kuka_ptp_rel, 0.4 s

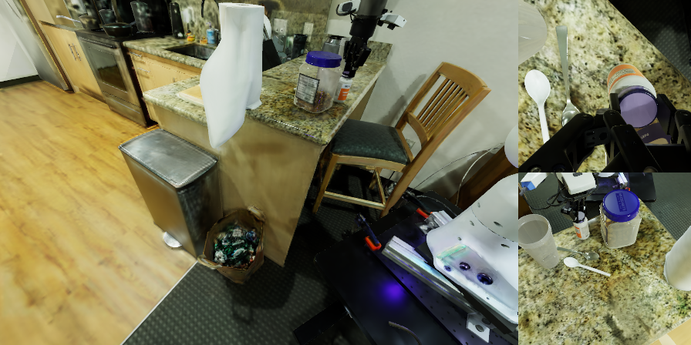R joints -29 8 22 -110 -4 117 -76, 583 -84 110, 0 -1 -100, -94 34 0, 39. Camera 20 599 325, 64 -38 -67, -46 -88 6

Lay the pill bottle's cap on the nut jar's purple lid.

PTP_REL {A1 -0.02, A2 -0.04, A3 0.02, A4 0.08, A5 0.00, A6 -0.05, A7 0.05}
GRIP(0.0)
